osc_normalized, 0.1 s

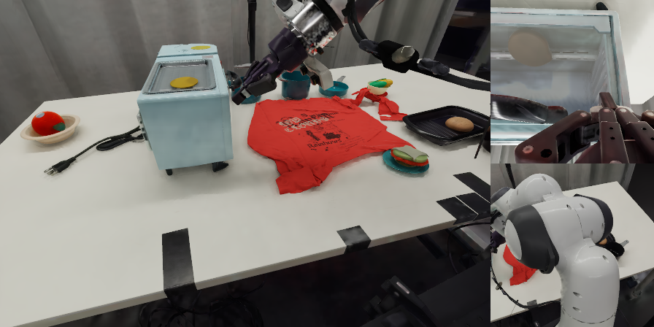R 612 207 176, 16 74 -65, -98 20 0, 0. Camera 137 378 391, 73 -28 -62, -38 -93 -3

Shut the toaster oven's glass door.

[-0.002, 0.002, 0.000, 0.000, 0.000, 0.000, 1.00]
